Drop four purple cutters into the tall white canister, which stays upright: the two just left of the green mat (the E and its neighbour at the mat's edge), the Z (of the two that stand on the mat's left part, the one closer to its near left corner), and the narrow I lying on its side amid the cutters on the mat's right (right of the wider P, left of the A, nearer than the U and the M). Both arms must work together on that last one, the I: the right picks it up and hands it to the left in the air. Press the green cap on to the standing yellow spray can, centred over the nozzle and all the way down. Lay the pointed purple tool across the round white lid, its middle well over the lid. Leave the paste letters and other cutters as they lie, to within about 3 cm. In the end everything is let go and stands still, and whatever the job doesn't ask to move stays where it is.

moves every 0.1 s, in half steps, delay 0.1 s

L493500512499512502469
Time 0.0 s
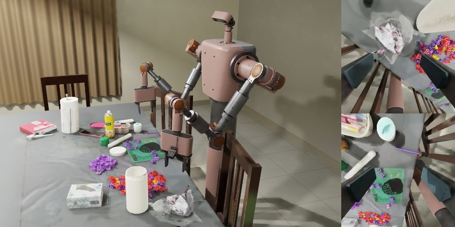C520 R458699788502600500593498536078e517678778 L506692589496600500411496545078e557673626

R501502504 L487498523499522502469
R501502504 L476498542501536503488e513508475
L469496555501550504500e516508468
L469498561500558506500
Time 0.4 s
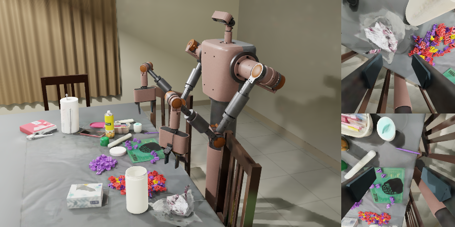C520 R458699788502600500593498536078e517678778 L501692596493600502423493564049e558673624

L465500566500558506500
L464502570500560506500e507502470
L466502570502560507500e506500460
L471504568499562508500
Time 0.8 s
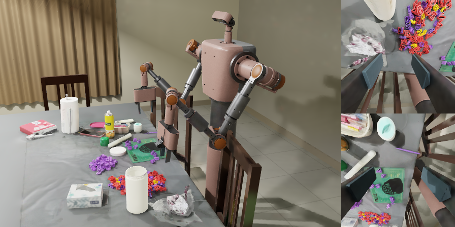C520 R458699788502600500593498536078e517678778 L494691611489599507460489591049e559674620

L471506568499560508500
L470508570500560506500
L472510571500558506500e490486462
L474512571500558506500e491482456
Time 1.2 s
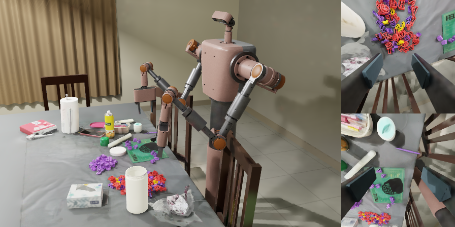C520 R458699788502600500593498536078e517678778 L487693627487598513506487599049e558673617

L478516566498562506500
L477518568500560506500
L478518571500558506500
L481520570500558506500e477476481
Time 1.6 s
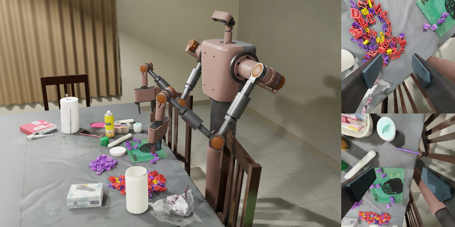C520 R458699788502600500593498536078e517678778 L482696643489598519551489585049e555669612

L481522570500558506500e473472480
L483524568499560508500
L485526569500560506500
L487530565500558506500
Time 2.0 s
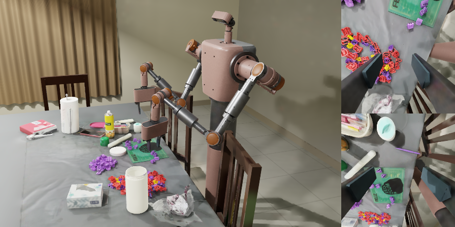C520 R458699788502600500593498536078e517678778 L478701659493597524585493552049e550664610

L487530570499558508500e466468507
L490536567498558506500e464468510
L492538563498558506500
L495546560500558506500
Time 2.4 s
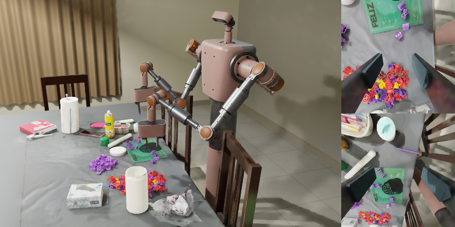C520 R458699788502600500593498536078e517678778 L475708674499596526600499508049e543659614

L496554556500558506500
L498556542500552506500
L500556530498546506500
L503542516499532504500
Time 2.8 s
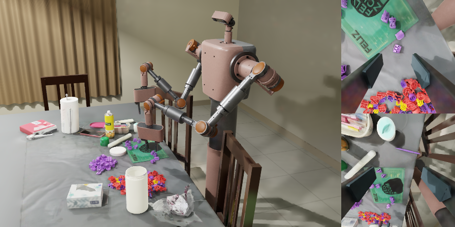C520 R458699788502600500593498536078e517678778 L474719686505596526594505465048e539656621

L503528503499518502500e503508522
L501516498498508499500e506510519
L501508498
L499504496
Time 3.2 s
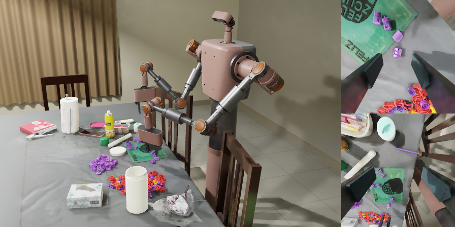C520 R458699788502600500593498536078e517678778 L475724689507596525588506453048e538657625

L500502494
L498502493
L498502495
L498500495
L499500496
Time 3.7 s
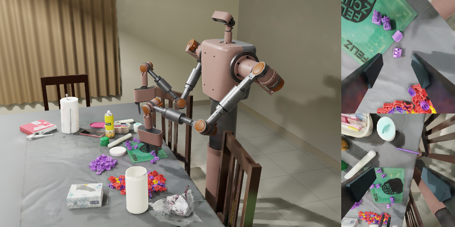C520 R458699788502600500593498536078e517678778 L475724689507596525588506453048e539657626

hold
L499524502
L499544508
L504558512
L505564515
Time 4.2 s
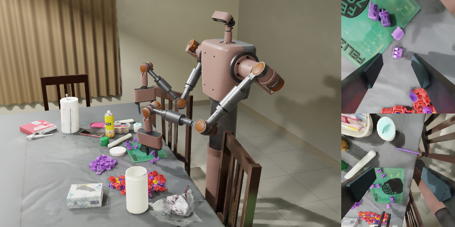C520 R458699788502600500593498536078e517678778 L474730689507597525588505454048e539658627

L506550513
L505532508e511514523
L502518505e509512516
L502508505
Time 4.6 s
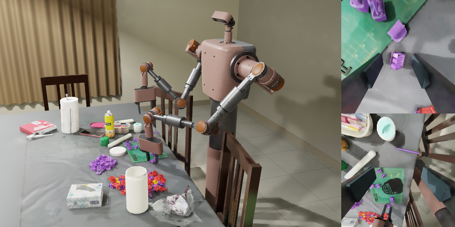C520 R458699788502600500593498536078e517678778 L475739691507597525588505453048e541660631

hold
hold
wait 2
L500502500500502500460
L500500500500502500460
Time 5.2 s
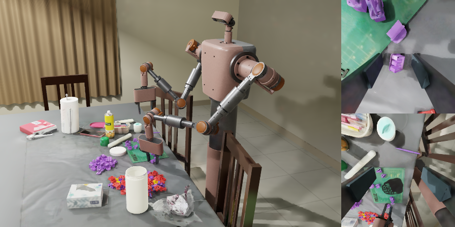C520 R458699788502600500593498536078e517678778 L475740691508597525588505453038e541660632

L498500499501500503473
L498500499500500500480
L500500500500500500480
L500500500500500500480
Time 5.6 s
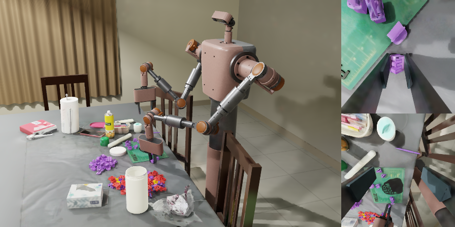C520 R458699788502600500593498536078e517678778 L475740692507597525588506453021e541660632

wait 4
L499476497500498500490
L498452495502496501490
L494426470502492501490
L492408446502490501490
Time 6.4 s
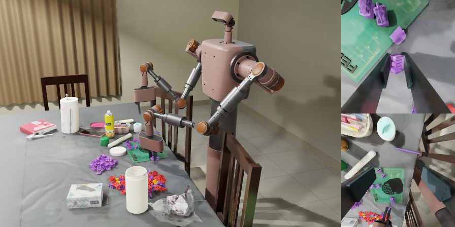C520 R458699788502600500593498536078e517678778 L475733690507596525589505455021e541660629

L486414416502490501490
L485428395503488499490
L485434384503486499490
L488436383502488501490
